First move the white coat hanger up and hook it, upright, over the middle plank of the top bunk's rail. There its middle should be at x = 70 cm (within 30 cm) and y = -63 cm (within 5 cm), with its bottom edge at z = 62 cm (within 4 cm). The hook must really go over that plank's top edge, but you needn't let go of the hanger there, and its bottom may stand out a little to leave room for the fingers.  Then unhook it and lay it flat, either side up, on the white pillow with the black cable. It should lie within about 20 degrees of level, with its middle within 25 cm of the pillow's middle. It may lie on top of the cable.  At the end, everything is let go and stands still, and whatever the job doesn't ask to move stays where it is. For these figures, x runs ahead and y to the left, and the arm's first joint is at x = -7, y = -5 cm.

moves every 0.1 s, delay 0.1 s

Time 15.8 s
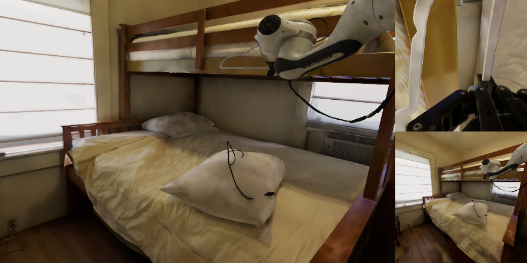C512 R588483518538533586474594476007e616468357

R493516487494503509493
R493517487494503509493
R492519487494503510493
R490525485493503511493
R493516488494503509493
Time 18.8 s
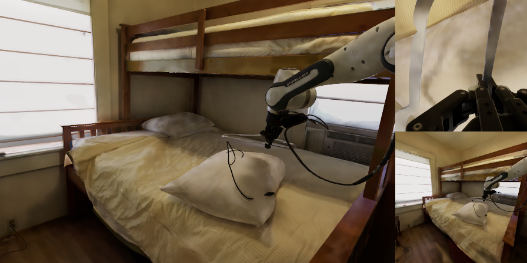C512 R585569503496596527419513442007e622480374

R506523531492500515493
R504522529495500512493
R501517527498499509493
R498511525500499507493
R496505523502498506493
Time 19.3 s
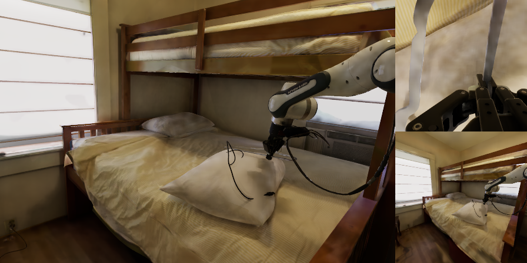C512 R588583505487598517417499444007e626489382

R497500523503498506493
R499497523503499506493
R500496523503499505493
R500496523504499505493
R500497523504499505493
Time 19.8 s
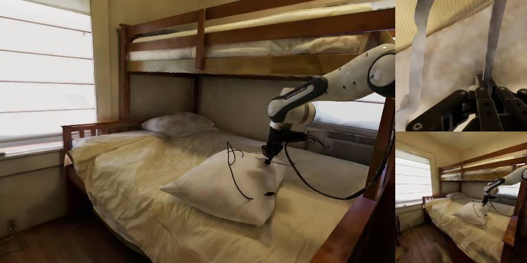C512 R588588505486598516417497444007e626491384

R500498523504499505493
R500498522504499505493
R501496522504498505493
R501494522504498505493
R501493522504499505493
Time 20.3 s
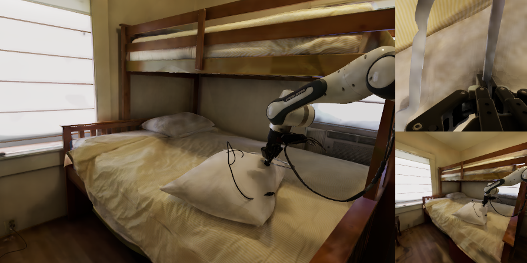C512 R587590506486598516417497444007e626492385

R501493522504499505493
R501493522504499505493
R501493521504499504493
R500493519503500503493
R499493515503500502493
R497493509
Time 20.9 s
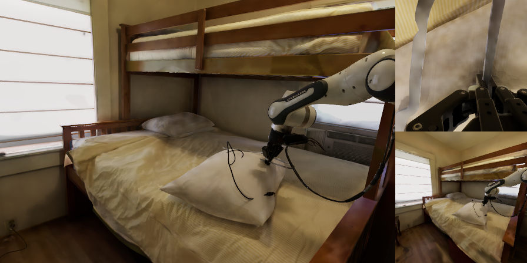C512 R588590509483597518418496443007e627494386

R497493504
R497494500
R499495498
R501496497
R502498496
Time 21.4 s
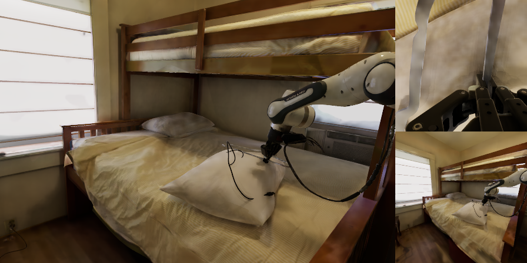C512 R587589512481596520418496442007e627496387

R502498496
R502498496
R502498496
R502498496
R502498496
R502499496
R502499496
R502500496
R502501497
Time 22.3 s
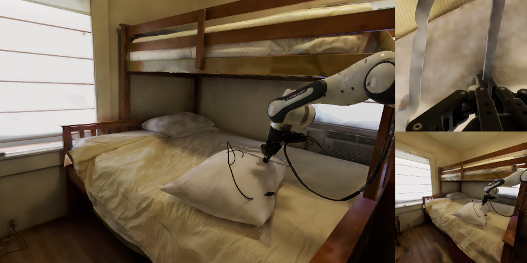C512 R587588512481596519418496442007e627496387

R501501497
R501501498
hold
hold
hold
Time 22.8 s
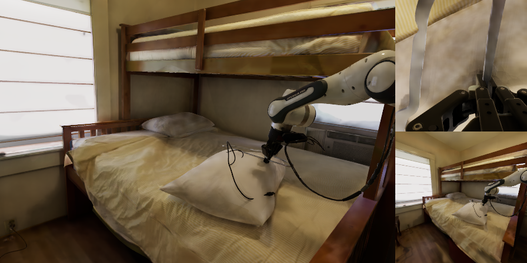C512 R588588511482597519418496442007e627495386

hold
hold
R500500501500500500533
R500499501500500500533
R500499501500500500532
R500498501500500500523
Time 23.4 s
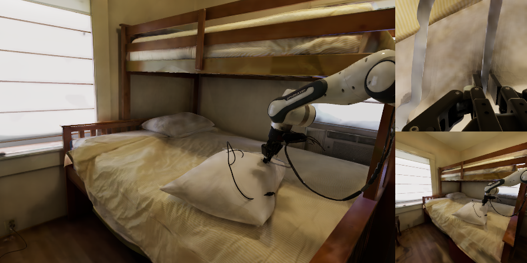C512 R588588511482597519418496442021e627495386

R500498501500500500514
R500497501500500500505
R502480497500500500514
R504464494500500500514
R507447489499500500531
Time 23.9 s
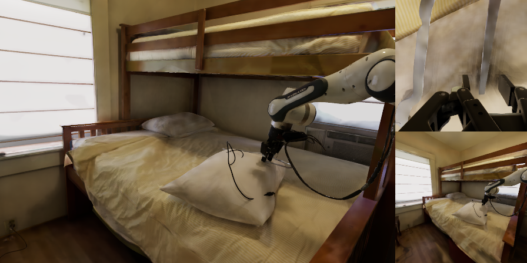C512 R588584511482596520418497442051e627492384

R509436485499500500522
R511434483498501501534
R510438482498501501528
R507460485498501501519
R503482490498500501510
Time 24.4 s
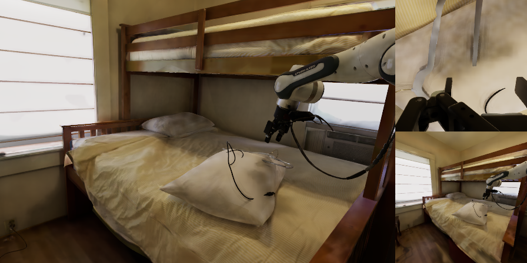C512 R591560507483597520418498442087e628484379

R500499494
R498507497
R498507498
R498504500
R499503501
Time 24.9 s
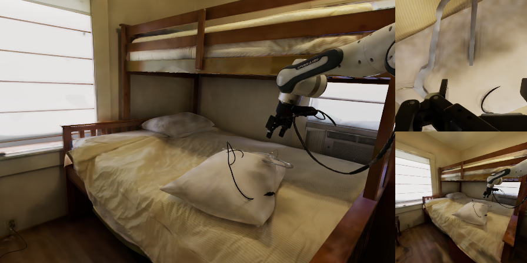C512 R591559505483597519418497442088e629482377

R500502502
R500502502
R499501502
R499500502
R499499502
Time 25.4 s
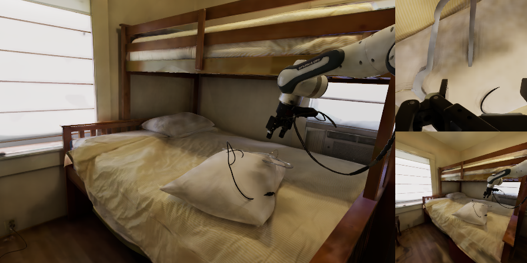C512 R591560505482597518418496442088e629482377

R499499503
R500499503
R500499503
R500499503
R500499502
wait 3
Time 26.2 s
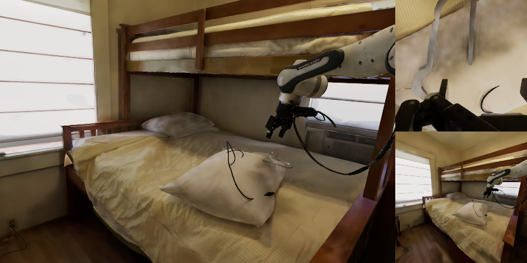C512 R591559506482597518418496442088e629482377

hold
hold
hold
hold
hold
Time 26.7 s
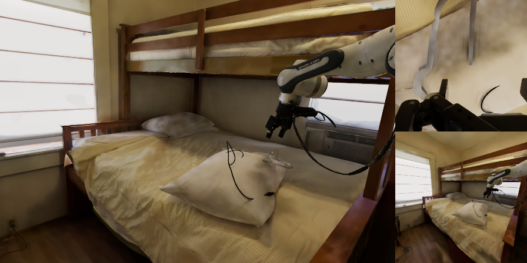C512 R591559506482597518418495442088e629483377

hold
hold
hold
hold
hold
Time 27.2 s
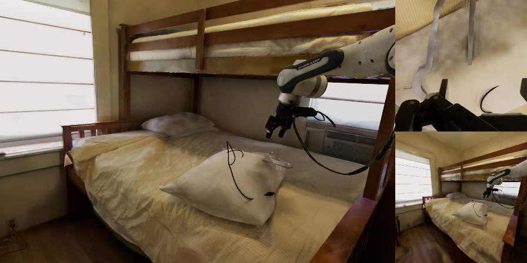C512 R591559506482597518418495442088e629483377

hold
hold
hold
hold
hold
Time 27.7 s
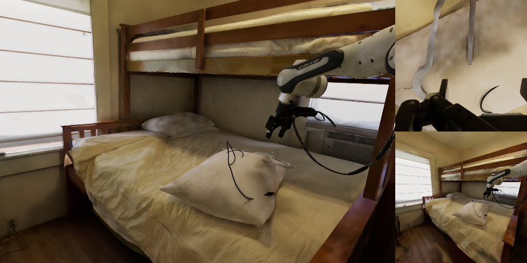C512 R591559506482597518418495442088e629483377

done
